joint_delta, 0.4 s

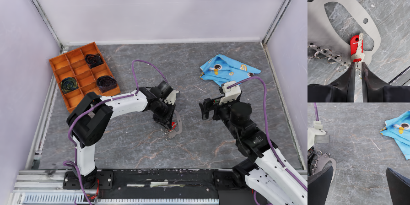R joints 29 37 28 -6 10 5, 260 -190 200, 91 31 -27, 31 -95 -3, 86. L joints -46 111 72 -29 18 -22, 231 -28 32, 1 -47 -88, -46 -79 42, 9. Camera -164 2 955, 49 4 -87, 1 -100 -4

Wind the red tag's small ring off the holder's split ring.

L498502505493495500491
